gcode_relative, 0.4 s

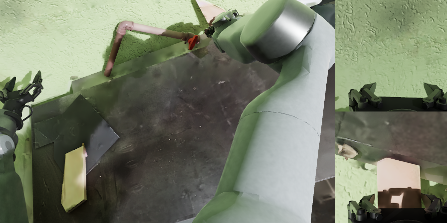R 757 -441 57, 75 -14 -64, -7 95 -29, 84. L 653 224 254, 96 -13 -25, -14 -99 0, 89. Camera 71 -239 854, 44 9 -89, -25 -94 -22

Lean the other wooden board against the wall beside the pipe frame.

T1 G91 G1 X-3.2 Y0.7 Z2.6 A0.1 B-0.1 C0.1 S89.4
T2 G91 G1 X-0.3 Y-6.7 Z-5.4 A-1.8 B0.8 C1.4 S89.4
